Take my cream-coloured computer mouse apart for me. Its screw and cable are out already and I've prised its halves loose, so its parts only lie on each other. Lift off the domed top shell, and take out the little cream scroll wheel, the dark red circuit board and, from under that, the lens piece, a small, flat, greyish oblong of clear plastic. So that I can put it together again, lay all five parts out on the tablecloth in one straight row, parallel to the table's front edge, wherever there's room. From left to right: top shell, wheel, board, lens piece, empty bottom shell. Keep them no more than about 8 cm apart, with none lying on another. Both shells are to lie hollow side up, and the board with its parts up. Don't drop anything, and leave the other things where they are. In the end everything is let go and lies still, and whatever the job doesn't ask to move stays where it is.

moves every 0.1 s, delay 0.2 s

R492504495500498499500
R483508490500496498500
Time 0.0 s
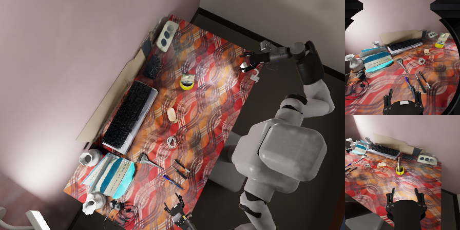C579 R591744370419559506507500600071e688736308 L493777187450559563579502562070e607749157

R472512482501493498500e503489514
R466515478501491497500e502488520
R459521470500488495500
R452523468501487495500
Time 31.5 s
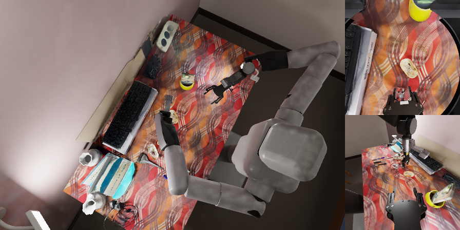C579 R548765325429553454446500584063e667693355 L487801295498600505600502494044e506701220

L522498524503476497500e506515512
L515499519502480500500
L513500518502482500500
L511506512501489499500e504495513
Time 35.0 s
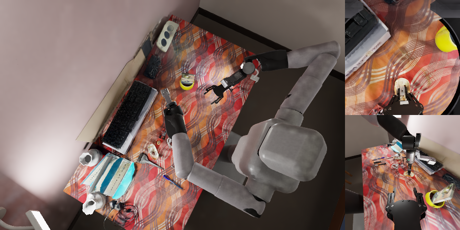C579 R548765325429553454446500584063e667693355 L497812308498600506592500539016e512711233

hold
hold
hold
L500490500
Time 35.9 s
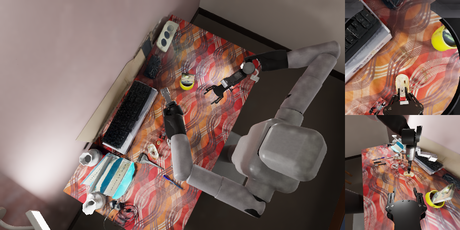C579 R548765325429553454446500584063e667693355 L495803305498600505592500539016e509706229

L483519471
L491526482e499505494
L499523492e501503504
L497517495
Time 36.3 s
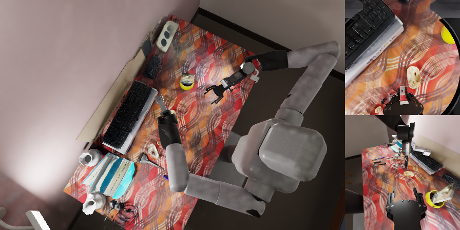C579 R548765325429553454446500584063e667693355 L489808295499600507592499539016e506705221

L498508500
L500504500
hold
hold
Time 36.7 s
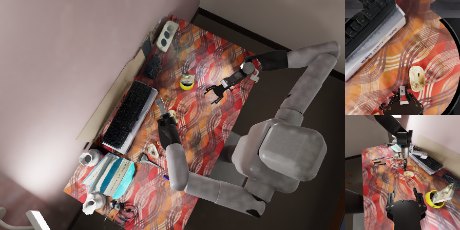C579 R548765325429553454446500584063e667693355 L488812293498600506592500539016e507706222

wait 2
L500500500500500500514
L500499500500500500509
L500493500500500500505
L500488500e499485502
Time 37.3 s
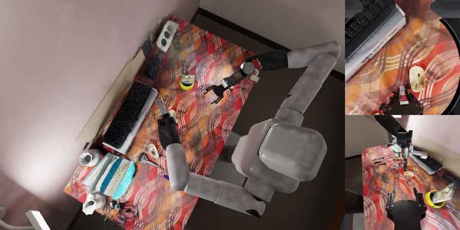C579 R548765325429553454446500584063e667693355 L488812293498600506592500539022e507706222

L500477500e498477498
L499469499
L507465490506498504500
L515463482513495507500
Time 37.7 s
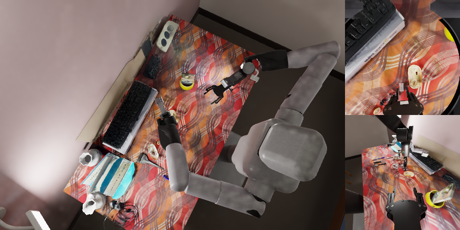C579 R548765325429553454446500584063e667693355 L489804293498600506592499539025e505699217

L525465472517494508500
L530468469519493509500
L530474470517494508500e504505431
L527479473514495507500e508511442
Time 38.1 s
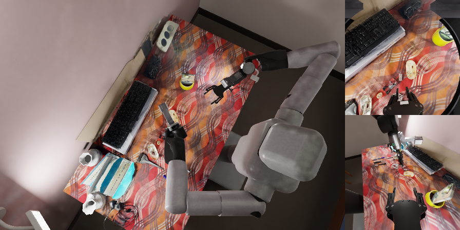C579 R548765325429553454446500584063e667693355 L496791285483595528588501548025e504693198

L522484481511496504500
L518489485508497503500
L509494491504498502500
L505500495
